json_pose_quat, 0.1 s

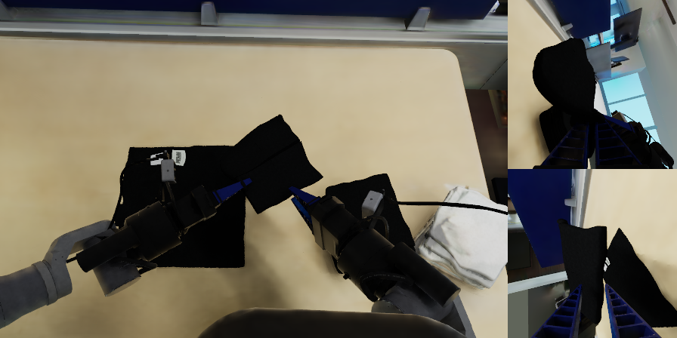R 397 -56 199, 76 53 -37, -30 -22 -93, 31. L 416 40 213, 58 -82 0, -23 -16 96, 10. Camera 137 14 889, 41 2 -91, 4 -100 0
{"right": {"position": [0.397, -0.056, 0.199], "rotation": [0.496, -0.735, 0.382, -0.262], "gripper": 0.031}, "left": {"position": [0.416, 0.040, 0.213], "rotation": [0.638, 0.696, 0.118, 0.307], "gripper": 0.010}}

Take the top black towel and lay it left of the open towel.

{"right": {"position": [0.393, -0.061, 0.200], "gripper": 0.032}, "left": {"gripper": 0.000}}
